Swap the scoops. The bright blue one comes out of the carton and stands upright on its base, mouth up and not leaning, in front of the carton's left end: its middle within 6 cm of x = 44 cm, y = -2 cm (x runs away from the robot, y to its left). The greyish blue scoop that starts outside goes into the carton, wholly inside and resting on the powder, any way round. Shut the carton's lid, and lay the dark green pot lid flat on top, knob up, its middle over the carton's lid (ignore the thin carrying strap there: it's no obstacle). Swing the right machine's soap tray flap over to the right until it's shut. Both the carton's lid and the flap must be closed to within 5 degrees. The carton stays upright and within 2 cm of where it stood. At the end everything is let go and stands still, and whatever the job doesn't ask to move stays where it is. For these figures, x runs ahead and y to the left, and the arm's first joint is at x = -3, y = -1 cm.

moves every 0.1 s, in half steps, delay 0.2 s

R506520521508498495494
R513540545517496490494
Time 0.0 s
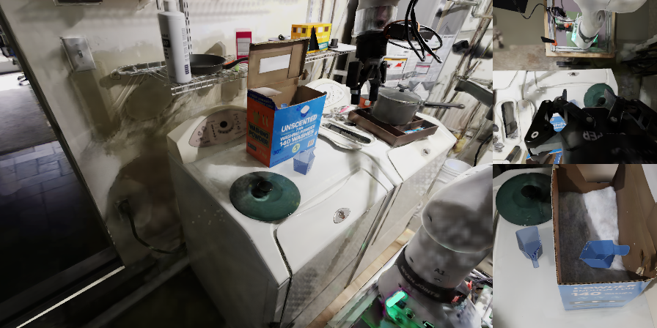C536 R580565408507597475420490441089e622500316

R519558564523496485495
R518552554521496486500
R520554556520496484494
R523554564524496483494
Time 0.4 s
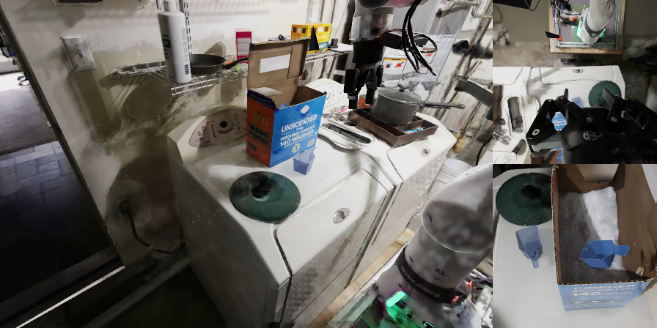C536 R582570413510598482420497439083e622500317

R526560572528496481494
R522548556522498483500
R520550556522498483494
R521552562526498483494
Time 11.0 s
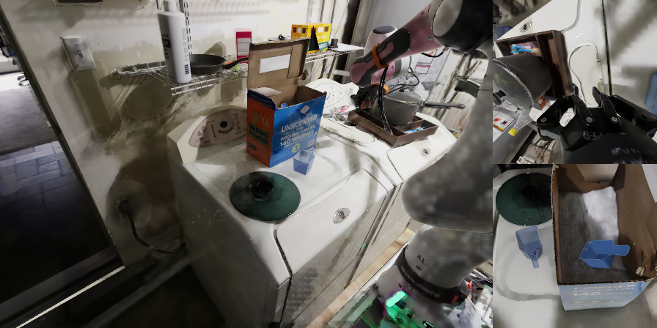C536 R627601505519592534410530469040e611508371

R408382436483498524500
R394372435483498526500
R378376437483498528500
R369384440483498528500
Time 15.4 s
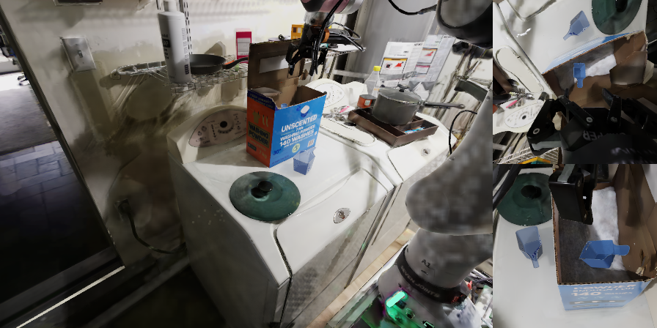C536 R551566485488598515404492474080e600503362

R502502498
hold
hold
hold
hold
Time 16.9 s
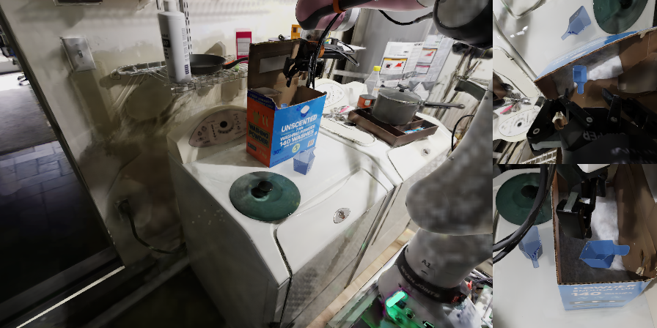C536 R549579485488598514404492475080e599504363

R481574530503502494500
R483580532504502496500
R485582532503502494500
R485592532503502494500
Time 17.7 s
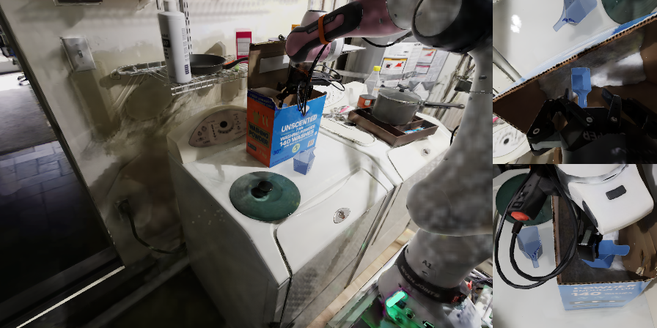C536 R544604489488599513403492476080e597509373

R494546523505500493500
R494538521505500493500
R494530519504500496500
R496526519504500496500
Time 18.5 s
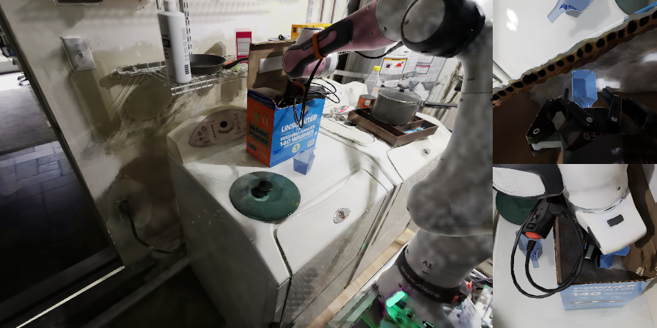C536 R544613491489599513403492476080e596512377

R496510517505500493460
R496510517503500494460
R498512514504500496460
R496510515504500496460
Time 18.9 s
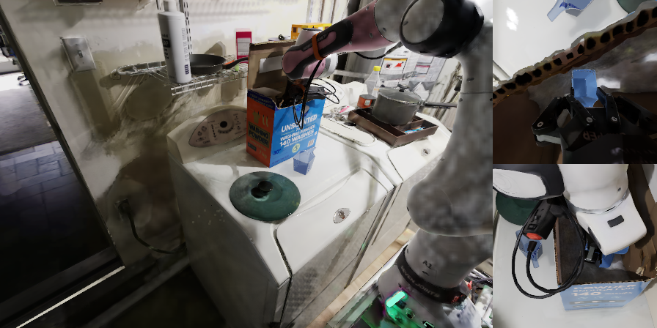C536 R544614491489599513403493476058e596512377

R495510513502500498460
R495510511
R495510511
R495510511
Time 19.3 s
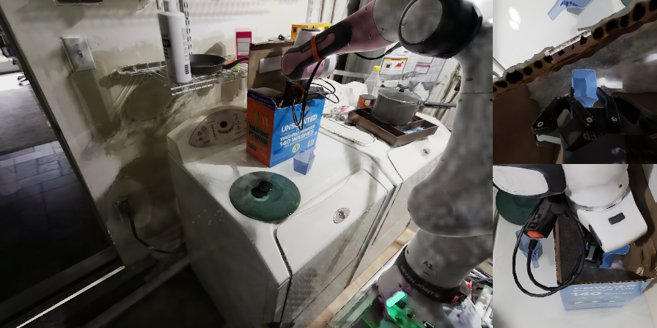C536 R544614491491599514403495476058e596512377

R495510511
R502476502
R508440495
R513406487
R517376476
R515396474
R511432475
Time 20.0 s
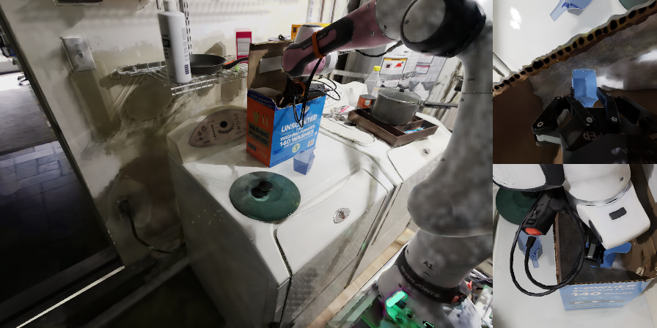C536 R545606492491598516403495476058e596511375

R506468479
R502490484494500503490
R502498484494500503490
R502498486494500503490
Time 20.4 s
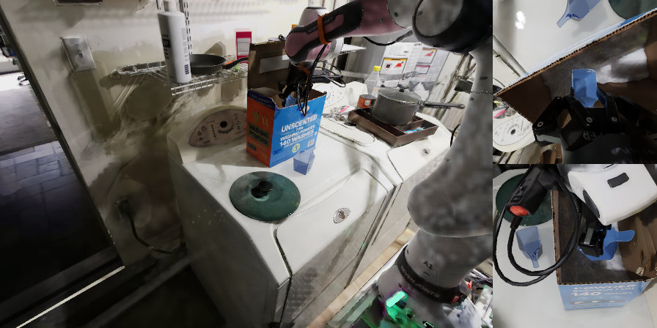C536 R546598490492598517403497476058e597508371

R501496488
R501494490
R501492494
R504492496
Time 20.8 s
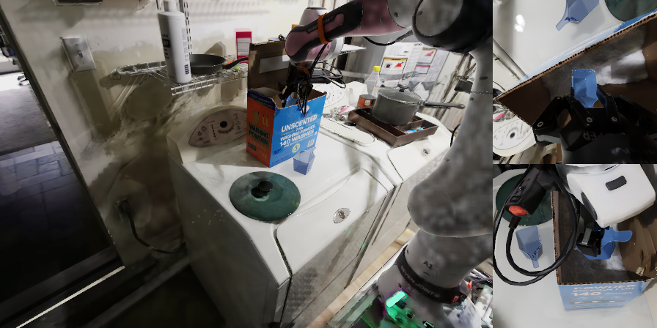C536 R546599489492598515403495477058e597508371

R504494498
R502496498
hold
hold
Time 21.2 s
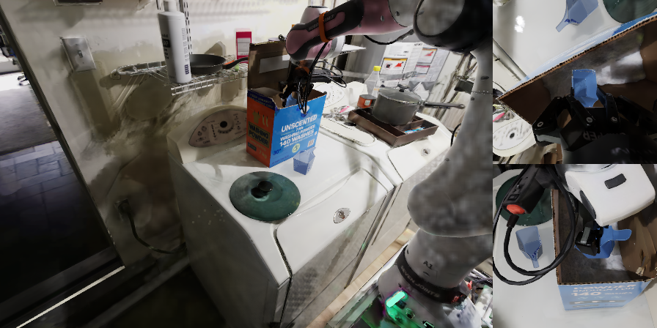C536 R546598489491598515403495477058e597508370

hold
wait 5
R504454496
R509408489
R512368485
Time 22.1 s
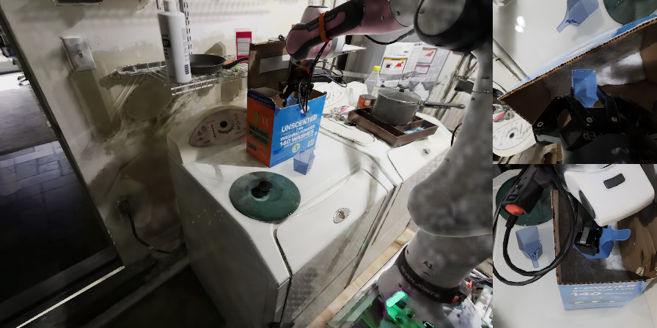C536 R546597488491599515403495476058e597507369

R514342484
R515338486
R515344488
R530358483498500500490
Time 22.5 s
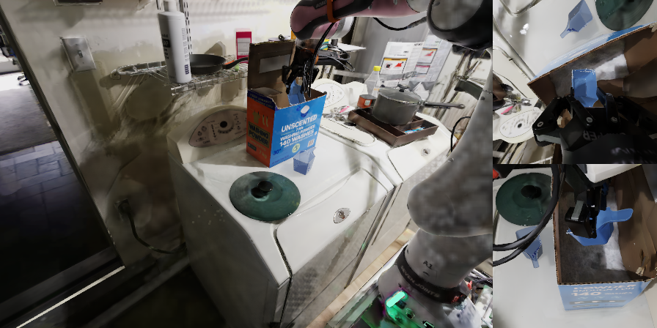C536 R548576484491598515403495476058e599504363

R544370477496502500490
R561408471488510503490
R573440466485516506490
R579466465481520508490
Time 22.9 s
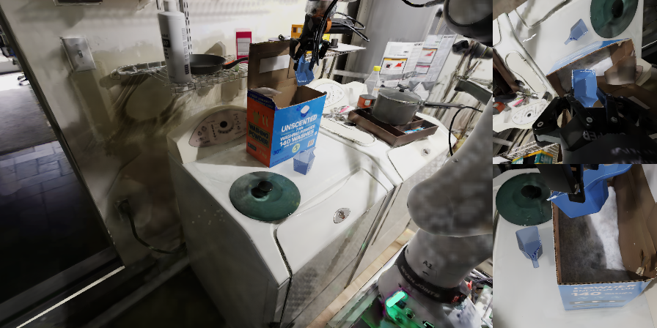C536 R552557479491599514403495477058e600502358

R556484480485514506490
R556498478485516506490
R559506471484516504490
R570510462483520506490
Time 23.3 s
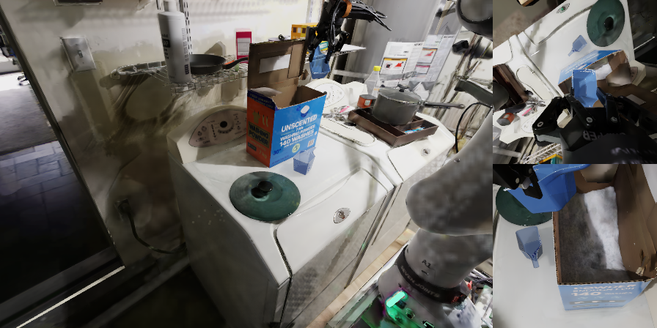C536 R563551473489599507402490485058e602501354

R557510470486516504490
R559522465484520504490
R558536463483522506490
R562546459479526506490
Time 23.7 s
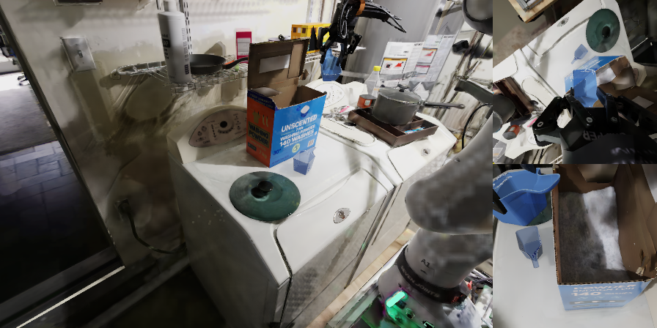C536 R572552468486599500401486493058e604500352

R561564465477530507490
R553574470475532507490
R542576475477532507490
R530584483476532505490
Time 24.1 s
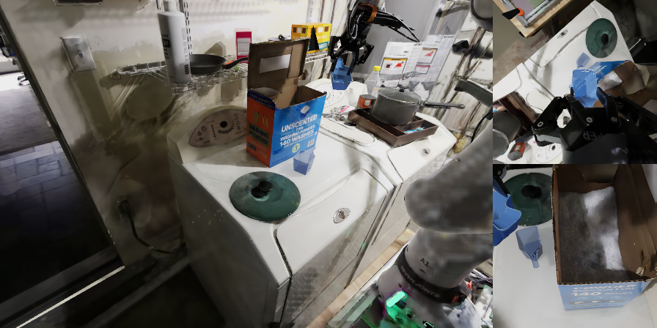C536 R582560462481598490402482505058e606499350

R523588489476532505490
R518596498476532505490
R513574509482526502490
R514578515484526502490
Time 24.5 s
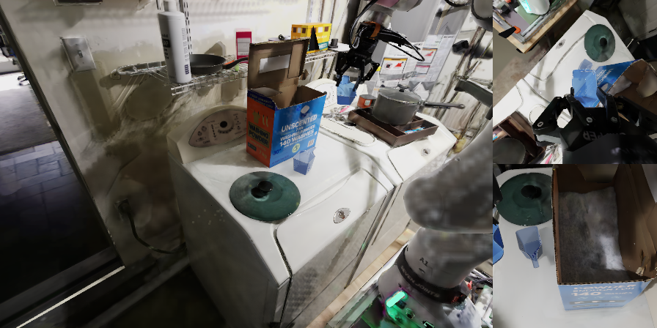C536 R586572456475595480404479519058e607500351

R516582514484526502490
R517592512480530502490
R516576514484524502490
R516580516484526502490
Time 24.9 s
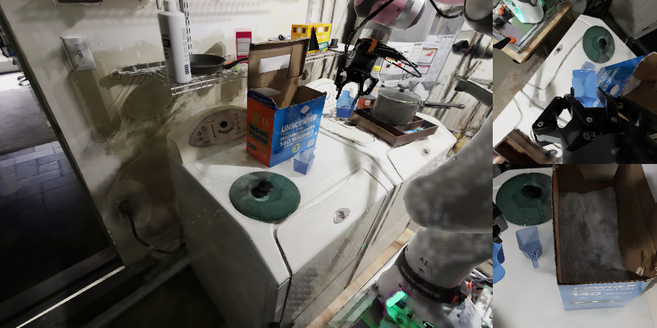C536 R587583455470592474407479530058e608501355

R514584517482528502490
R516594514480530502490
R514578517484524500490
R512582517486520498490
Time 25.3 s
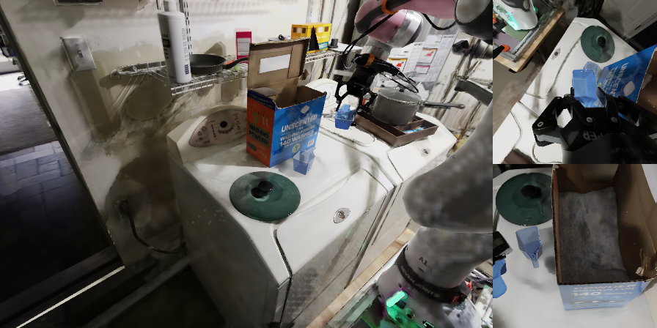C536 R589594454464588468411479541058e609502360

R508588515488518497490
R505588513490518497490
R503598512492516497490
R501602512493514495490
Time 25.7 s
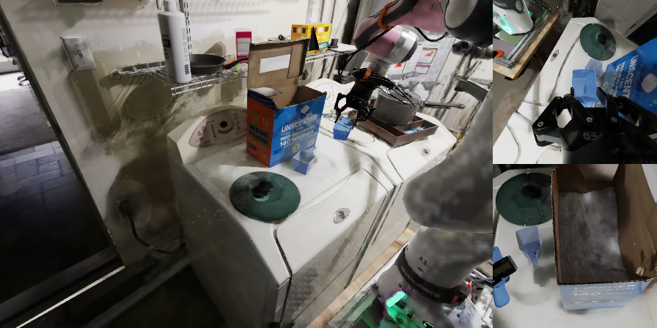C536 R590604453461585465414480546058e610504365

R501592512495512494490
R499592512496510496490
R497586512496510496490
R495580513498508496490
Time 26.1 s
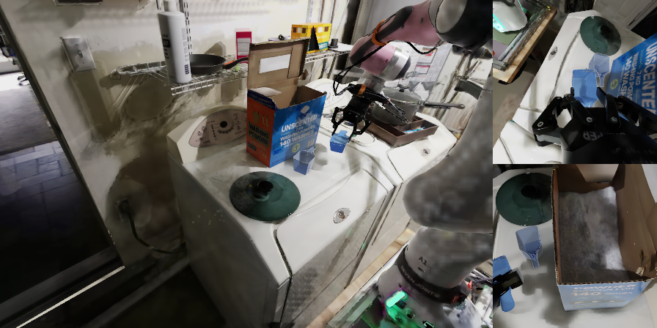C536 R590618452459584464416481551058e610507370

R498570514498506496490
R498558514
R498550514
R498544516
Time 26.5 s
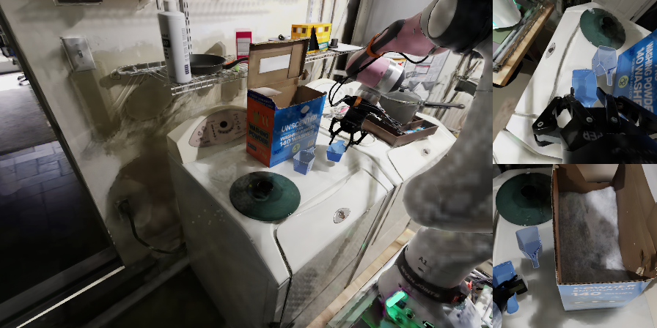C536 R589626452458583464418482554058e610509373

R500540514
R500532514
R500530514
R500528514
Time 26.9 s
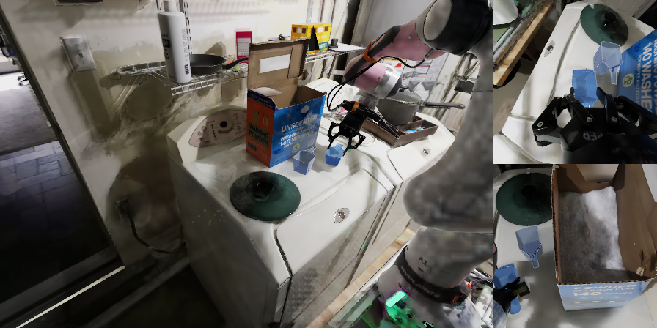C536 R589631452458583464418482555058e610510375

R500530514
R500532514
R500532514
R500532514
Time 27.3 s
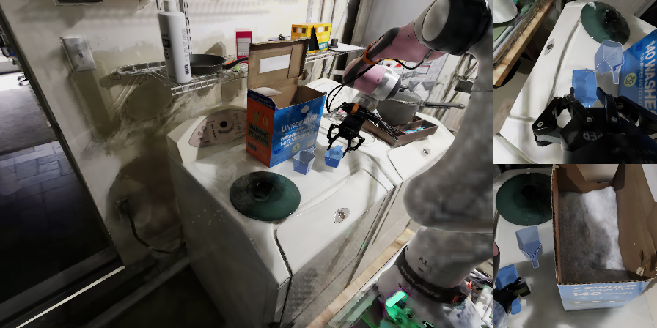C536 R589633452458583464418482555058e610510376

R500528514
R500524514
R500520514
R500518514
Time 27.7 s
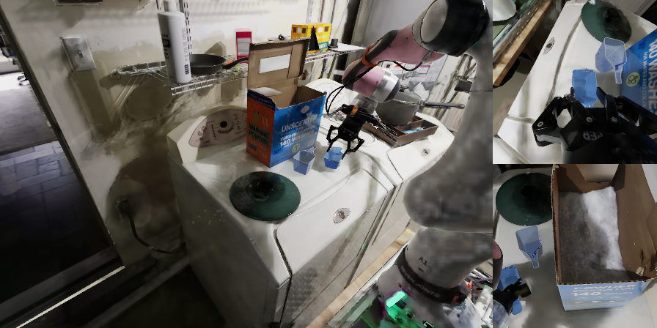C536 R589634452458583464418482555058e610511377

R499516512
R501512510
R503508508
R503508508
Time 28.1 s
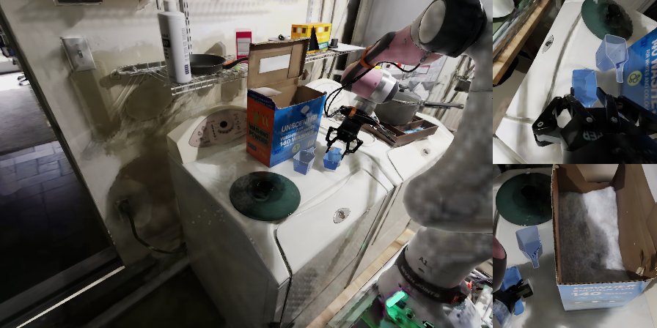C536 R589636453458584464418482554058e609511377

R503508508500500498518
R503508508500500498518
R503508508500500498518
R503506506500500498511
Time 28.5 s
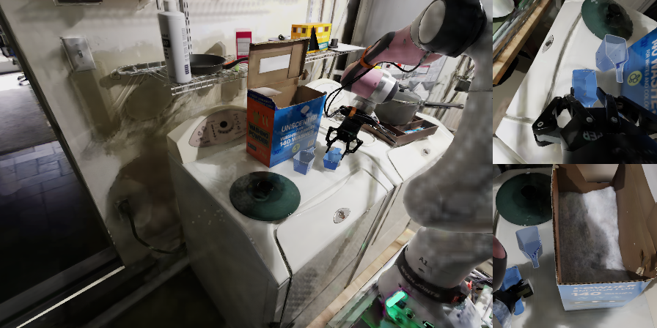C536 R589636453459584465418483554064e609512378

R502498504
R502490502
R502488500
R502490496
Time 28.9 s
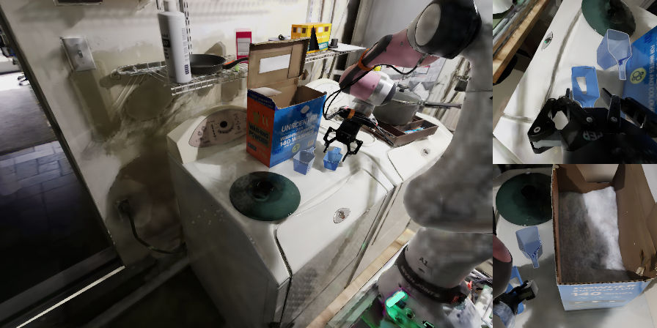C536 R589638454459584465418483554076e609513379

R501492494
R501492492
R501492492
R501492492
R506456497
R513420505
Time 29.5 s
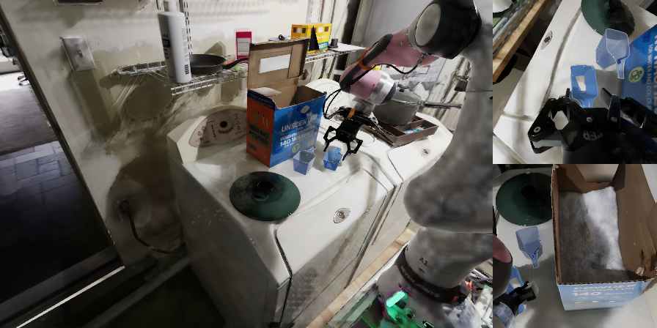C536 R589637454459584465418483554076e609512379

R507394505502502498500
R498382504505502493500
R469406489516506482500
R445434474525508473500
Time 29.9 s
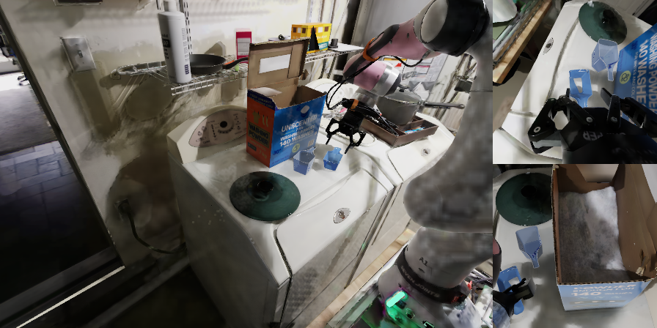C536 R589625455459584466418482555076e609509373

R450468469522508478500
R441490458523508475500
R439500456527510475500
R448504461525510475500
